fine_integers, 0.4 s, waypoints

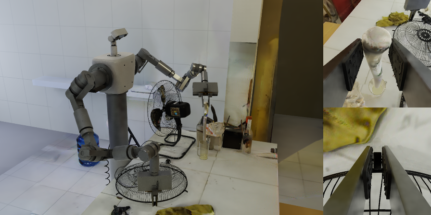R 501 -567 48, 0 0 -100, -90 -44 0, 9. L 616 52 383, 24 -80 -55, -96 -28 -1, 29. Camera 941 -1678 998, -32 88 -34, 94 34 0
50070,-56731,4828,26635,-16635,-16,937,61598,5183,38299,18840,-14155,10272,2915

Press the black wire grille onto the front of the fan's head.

50071,-56730,4829,26620,-16660,-13,0,61705,4191,33051,19124,-14369,9959,1843
